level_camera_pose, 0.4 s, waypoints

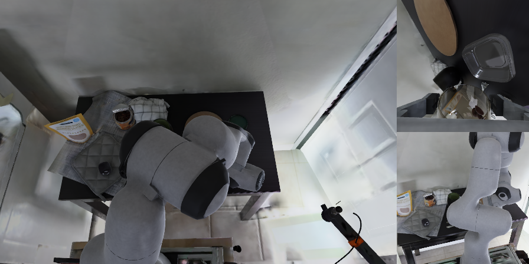R -9 1003 392, -72 52 45, -6 61 -79, 72. Camera 1105, 0 89 46, 100 0 0
R498751348428552545494561421072

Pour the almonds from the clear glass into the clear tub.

R500755351426541553468547418061
